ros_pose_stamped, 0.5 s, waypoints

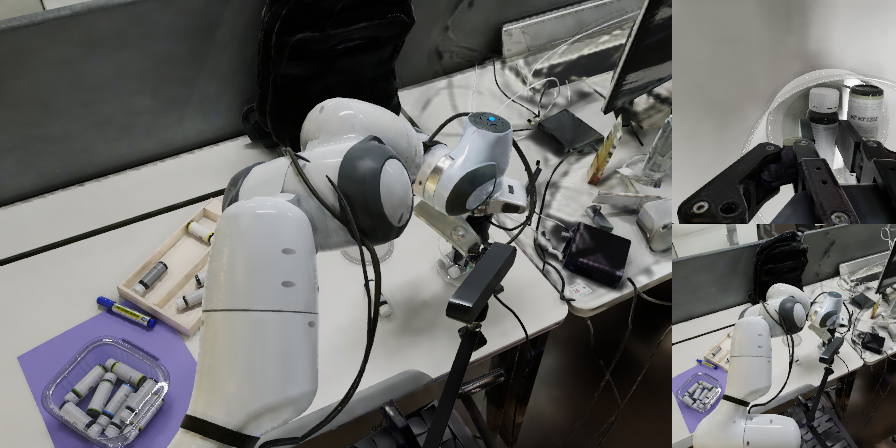R 397 -567 32, -6 0 -100, 98 17 -5, 20. Camera -171 6 1002, 59 -30 -75, -44 -90 0
pose: {position: {x: 0.3972, y: -0.5666, z: 0.0321}, orientation: {x: -0.642, y: -0.766, z: 0.017, w: 0.022}}
gripper: {position: 0.0205}

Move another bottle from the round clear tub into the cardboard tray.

pose: {position: {x: 0.3951, y: -0.5631, z: 0.0464}, orientation: {x: -0.632, y: -0.774, z: 0.016, w: 0.027}}
gripper: {position: 0.0109}
